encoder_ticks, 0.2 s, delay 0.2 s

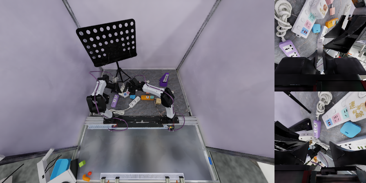R joints 51 116 95 -27 -12 65, 274 157 148, 23 65 -73, -6 -74 -67, 79. L joints 7 91 73 -68 45 15, 269 222 171, 13 -71 -70, -22 -70 67, 16. Camera -151 35 941, 48 0 -88, 0 -100 -1
2632,3372,3132,1742,1914,2785,79,2124,3080,2873,1276,2562,2219,16

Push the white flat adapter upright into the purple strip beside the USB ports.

2619,3358,3080,1759,1905,2776,79,2124,3080,2873,1275,2562,2219,1
